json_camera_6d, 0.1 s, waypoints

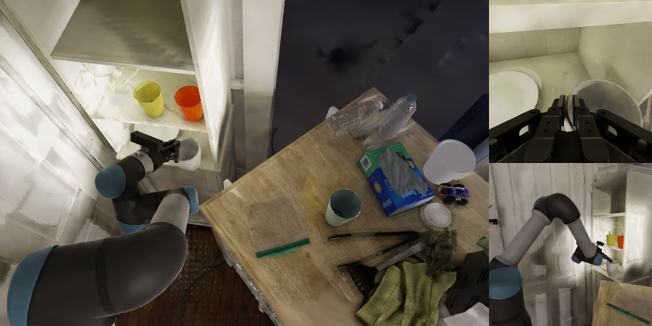R -228 -60 1068, 38 -38 84, 91 34 -25, 9. Camera 997, 0 -45 -89
{"arm": {"position": [-0.228, -0.060, 1.068], "rotation": [0.193, -0.857, -0.478, 0.905, 0.344, -0.250], "gripper": 0.009}}

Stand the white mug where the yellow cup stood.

{"arm": {"position": [-0.216, -0.030, 0.999], "rotation": [0.140, -0.869, -0.474, 0.939, 0.268, -0.214], "gripper": 0.000}}
